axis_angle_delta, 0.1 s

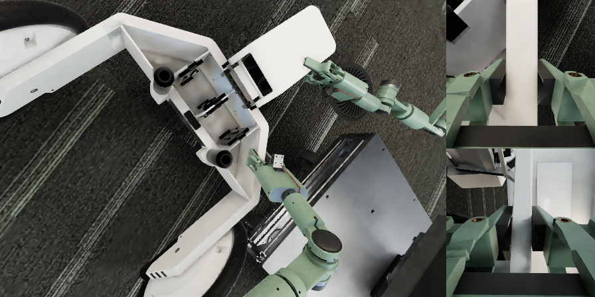R 502 -197 338, 87 49 4, -1 -5 100, 17. L 377 48 257, 27 -34 -90, -75 -66 2, 27. Camera 624 264 873, -24 -22 -94, -62 -71 33

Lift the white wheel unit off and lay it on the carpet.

right position: 0.0 0.0 0.9; rotation: -0.37 -0.93 -0.05 1.6; gripper: 0.0
left gripper: 0.0
